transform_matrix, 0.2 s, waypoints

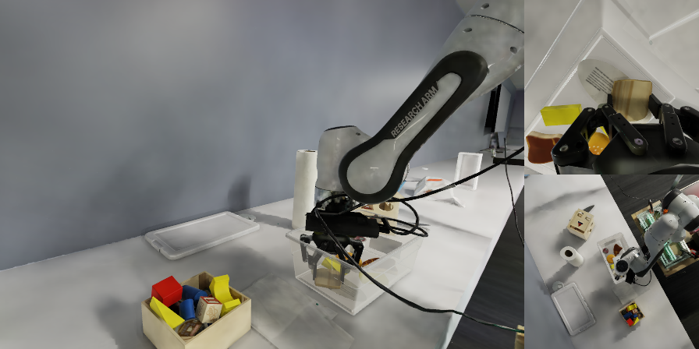R 425 106 15, 0 0 -100, 80 60 0, 58. Camera 135 594 359, 72 -67 -19, -67 -74 3
matrix: -0.600 0.800 0.001 0.425 0.800 0.600 -0.003 0.106 -0.003 -0.001 -1.000 0.015; gripper: 0.058

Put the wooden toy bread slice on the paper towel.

matrix: -0.601 0.799 -0.002 0.425 0.799 0.601 -0.003 0.106 -0.001 -0.003 -1.000 0.065; gripper: 0.017
